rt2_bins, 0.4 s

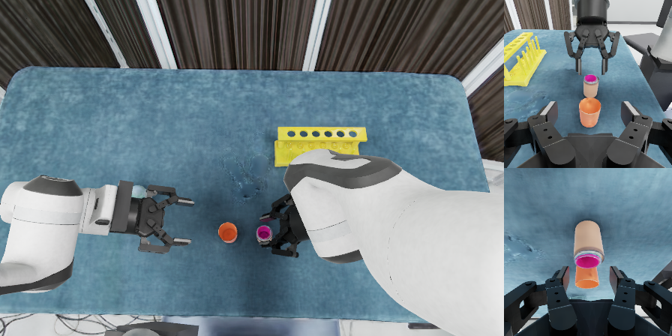R 305 -8 85, -6 64 -76, -100 -8 1, 49. L 296 166 138, 8 -89 -45, -100 -9 1, 75. Camera 137 -2 859, 38 5 -92, 10 -99 -1

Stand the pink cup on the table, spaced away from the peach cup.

0 128 129 128 128 128 128 109 128 128 128 128 128 128 31
